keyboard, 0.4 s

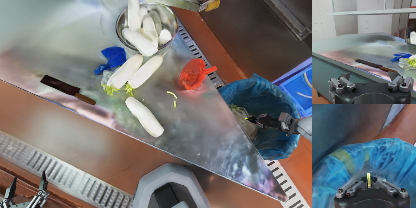R 537 932 206, -42 84 33, 43 -13 89, 7. L -410 574 -60, -20 27 94, 98 -1 22, 90. Camera 770, 0 95 30, 100 0 0

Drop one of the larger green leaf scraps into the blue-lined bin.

R> d23 f51 w8 i1 e2 l1 x7
